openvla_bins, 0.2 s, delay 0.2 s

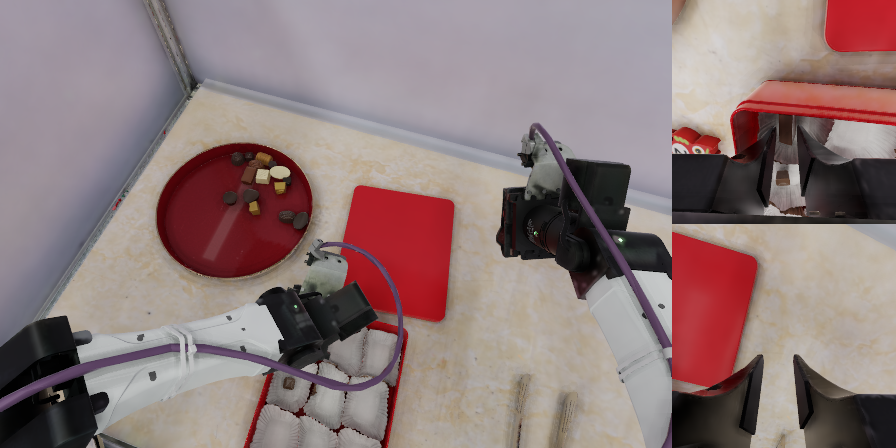R 279 16 682, -5 -22 97, 100 -7 3, 32. L -53 185 719, -2 3 100, 97 26 1, 22. Camera 750, 0 -46 -89

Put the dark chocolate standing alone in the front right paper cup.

128 128 128 128 128 128 91 122 106 111 126 133 138 63
